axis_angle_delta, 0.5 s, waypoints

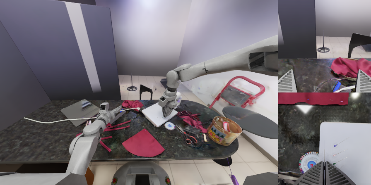R 375 -186 111, 1 0 -100, 80 60 1, 2. L 457 243 137, 95 -1 -30, -1 -100 1, 119. Base. Camera -115 25 614, 86 0 -50, 0 -100 0

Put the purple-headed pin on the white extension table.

right position: 4.8 5.9 -1.9; rotation: -0.92 0.38 0.08 0.5; gripper: 0.0
left position: 0.0 0.0 0.0; rotation: 0.20 0.98 -0.03 0.1
base: 0.0 0.0 0.0
